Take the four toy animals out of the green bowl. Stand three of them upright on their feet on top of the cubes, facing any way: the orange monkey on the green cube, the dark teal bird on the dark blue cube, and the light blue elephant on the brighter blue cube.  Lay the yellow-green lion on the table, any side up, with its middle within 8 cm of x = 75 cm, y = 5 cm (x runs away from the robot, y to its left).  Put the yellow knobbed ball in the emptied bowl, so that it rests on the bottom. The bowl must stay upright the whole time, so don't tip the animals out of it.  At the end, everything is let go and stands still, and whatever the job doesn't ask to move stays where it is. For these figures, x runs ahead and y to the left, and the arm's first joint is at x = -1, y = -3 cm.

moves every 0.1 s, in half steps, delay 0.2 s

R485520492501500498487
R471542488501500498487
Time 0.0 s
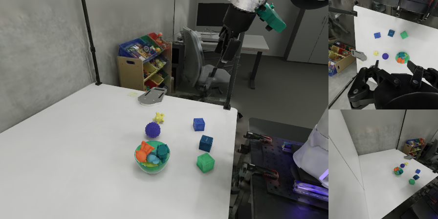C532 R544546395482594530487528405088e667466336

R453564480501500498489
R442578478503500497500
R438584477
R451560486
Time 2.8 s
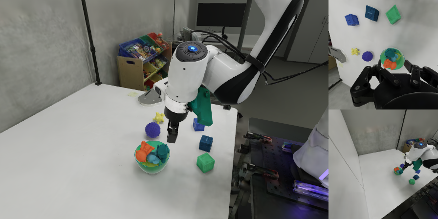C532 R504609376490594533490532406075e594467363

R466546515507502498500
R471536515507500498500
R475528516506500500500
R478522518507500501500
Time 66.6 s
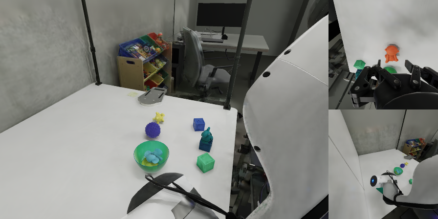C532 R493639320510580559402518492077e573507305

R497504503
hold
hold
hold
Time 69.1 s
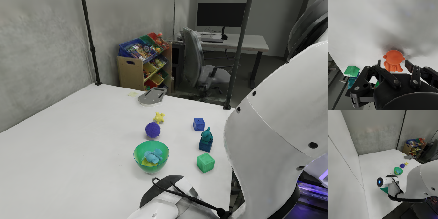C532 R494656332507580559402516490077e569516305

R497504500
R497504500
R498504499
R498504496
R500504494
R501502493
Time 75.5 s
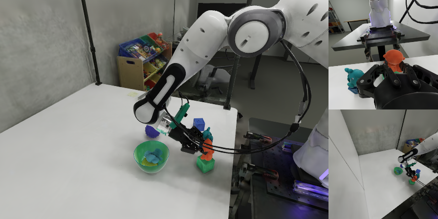C532 R546633381586535462457510410040e558518377

R499486504
R499486504
R499488504
R500494503
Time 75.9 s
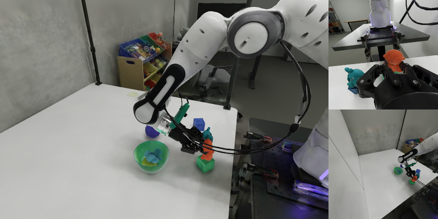C532 R546632381586534462457510410040e558519378

hold
hold
hold
hold
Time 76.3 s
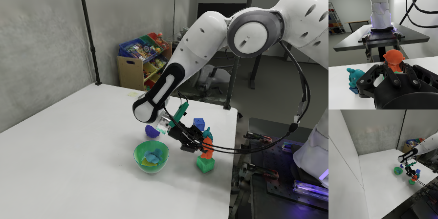C532 R546632381586533462457509410040e558519378

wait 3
R500510500499500502490
R502520501496500502490
R502526501
R500526503
R499526502
R497526500
R494524500
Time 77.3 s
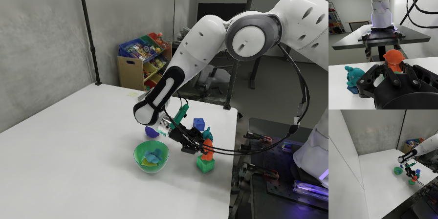C532 R547634381587533462458508410040e557521379

R494524500
R494522500
R496520502
R497518500
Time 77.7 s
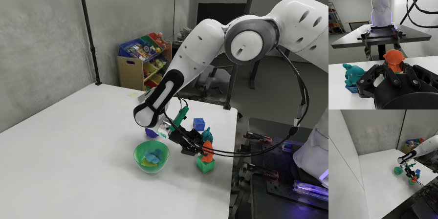C532 R546636381587532462458507410040e557524379

R497514500
R496512502
R496510502
R496508502
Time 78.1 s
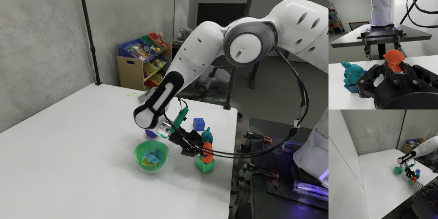C532 R547637381587532462458507410040e557525379

R497508500
R497508500
R497508500
R498506499
R498506499
R498506499
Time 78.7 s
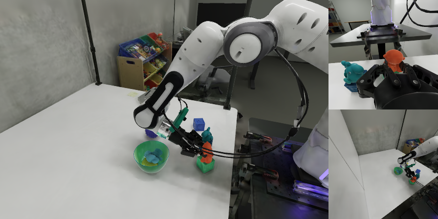C532 R546638382587533462458507410040e557525379

R498504499
R498504499
R498504499
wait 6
R500504500499500502537
R500504500499500502537
R500504500499500502537
R506496500498500496530
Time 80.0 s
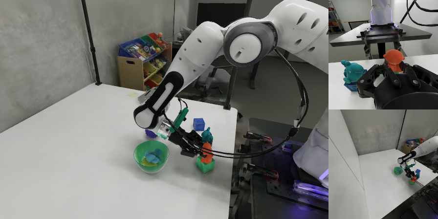C532 R545639382586535462457507410047e557525379

R510486498497500495520
R508482499497500495512
R484472510497500495500
R462462519
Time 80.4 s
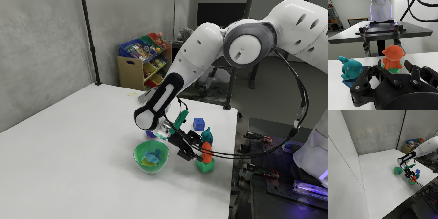C532 R545641382585536462457507410077e557526379

R432456526508508499510
R414456525517514505510
R420460512529524507508
R429462499533532508500
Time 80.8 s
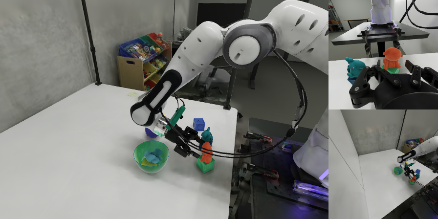C532 R539636384585537462456508411088e557525380

R441460491537536509500
R447460488542538510500
R452458485543538511500
R458454481545538513500
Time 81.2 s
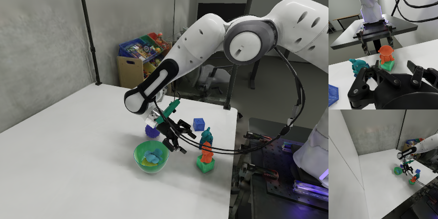C532 R530633385578546457444517419088e558522380

R462454480545536513500
R466454478545536513500
R467456477545538513500
R470458476543538511500
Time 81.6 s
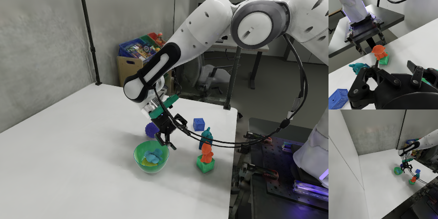C532 R520628384565562455428529437088e560510377

R470462476543540511500
R470464479542540513500
R469468481543540514500
R469468481542538513500
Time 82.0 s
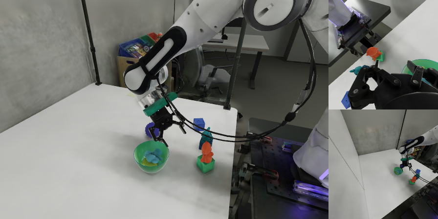C532 R513624382553575459417535457088e564500372

R468470479542538513500
R468474479541540514500
R468478479541540514500
R468480482541540514500
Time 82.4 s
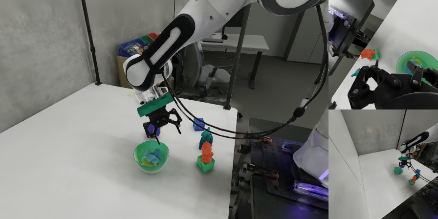C532 R505621381541586469409536480088e567492365

R468482482541540514500
R466482484541538514500
R467486487542538516500
R468488491543538514500
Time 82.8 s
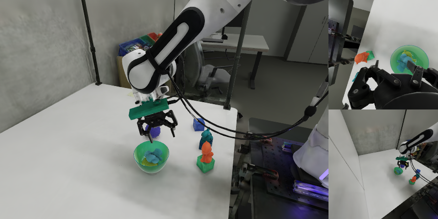C532 R498621379529594480405531504088e569487358

R468488494543536514500
R468488494543536514500
R467488495543536514500
R466488497543536514500
